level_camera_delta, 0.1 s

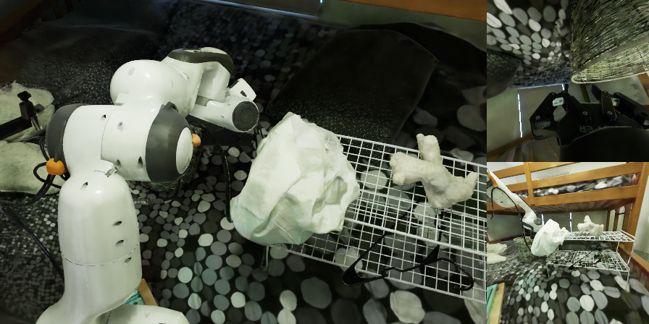R -106 848 1010, -33 54 78, -94 -25 -23, 61. Camera 1144, 0 74 67, 100 0 0

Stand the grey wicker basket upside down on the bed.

R503496513503498500499
